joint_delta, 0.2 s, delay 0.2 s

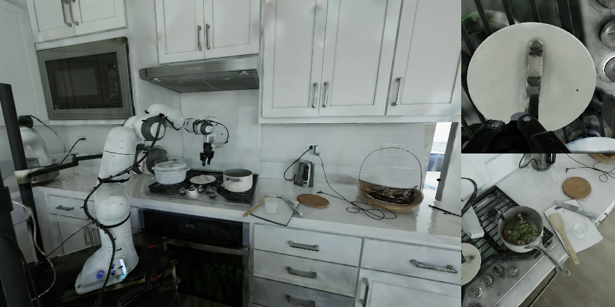R joints 6 15 18 -89 4 101 -95, 567 268 193, -8 12 -99, -89 -46 1, 56. Camera 55 -817 473, 55 82 -17, 83 -56 0

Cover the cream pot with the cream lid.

R516552507558498502516499
